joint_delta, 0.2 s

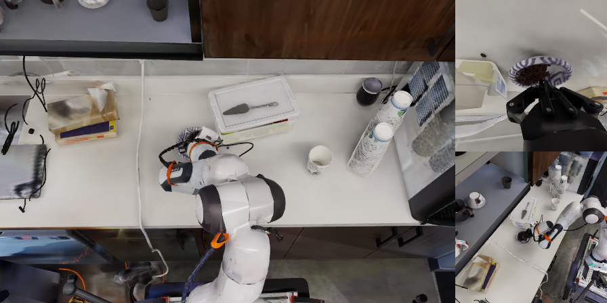R joints -16 30 29 -133 15 200 -31, 648 145 51, 61 21 -77, -32 95 1, 7. Camera -71 17 1384, 45 -1 -89, -2 -100 0

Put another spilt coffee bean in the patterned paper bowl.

R497499502496499502501493
